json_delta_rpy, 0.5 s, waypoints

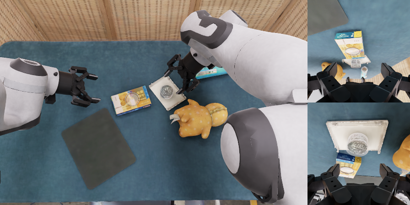R 548 -80 104, -30 53 -80, -82 -57 -7, 77. L 498 205 134, 18 -70 -69, 97 23 1, 85. Camera 167 -16 874, 36 1 -93, 4 -100 1

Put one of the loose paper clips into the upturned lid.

{"right": {"position": {"x": -7.0, "y": 8.8, "z": 1.2}, "rotation": {"roll": -8.6, "pitch": -6.3, "yaw": 35.0}, "grip": 0.91}, "left": {"position": {"x": -7.5, "y": 84.7, "z": 56.3}, "rotation": {"roll": 0.8, "pitch": 0.8, "yaw": -0.4}}}
